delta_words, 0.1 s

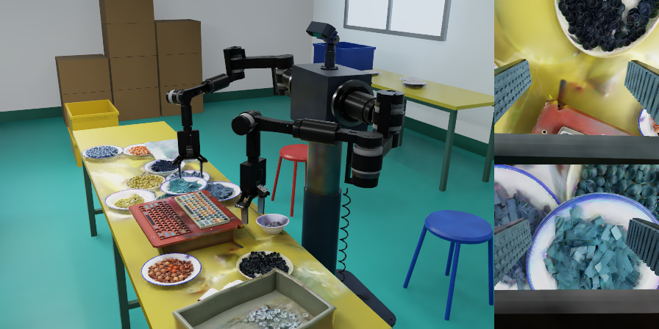R -244 789 2000, 5 99 -15, -98 2 -19, 82. L 20 746 1511, 0 100 -1, -59 0 -81, 83. Camera 899, 0 34 94, 100 0 0

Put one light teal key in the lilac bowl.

R left 19 down 1 away 47 tipnear 1 cw 2 open 3 L right 0 tipaway 0 open 1
